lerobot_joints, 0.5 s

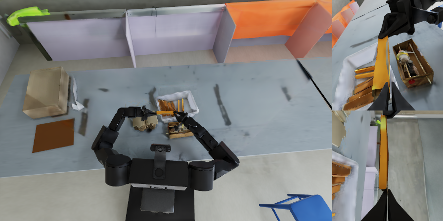R joints -29 38 43 -106 43 11 -8, 466 -67 230, 61 79 -2, 1 2 100, 1. L joints 38 -32 -29 89 39 -63 -24, 442 71 232, 17 -93 -32, -94 -5 -33, 4. Camera -170 -38 1333, 51 3 -86, 6 -100 1
{"right_j1.pos": -28.7, "right_j2.pos": 37.5, "right_j3.pos": 42.8, "right_j4.pos": -106.1, "right_j5.pos": 43.4, "right_j6.pos": 11.4, "right_j7.pos": -7.8, "right_grip.pos": 1, "left_j1.pos": 38.1, "left_j2.pos": -32.1, "left_j3.pos": -28.8, "left_j4.pos": 89.2, "left_j5.pos": 39.1, "left_j6.pos": -63.3, "left_j7.pos": -23.9, "left_grip.pos": 4}

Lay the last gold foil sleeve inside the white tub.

{"right_j1.pos": -28.7, "right_j2.pos": 37.5, "right_j3.pos": 42.8, "right_j4.pos": -106.1, "right_j5.pos": 43.4, "right_j6.pos": 11.4, "right_j7.pos": -7.7, "right_grip.pos": 0, "left_j1.pos": 38.1, "left_j2.pos": -32.0, "left_j3.pos": -28.8, "left_j4.pos": 89.1, "left_j5.pos": 39.5, "left_j6.pos": -63.0, "left_j7.pos": -24.5, "left_grip.pos": 0}
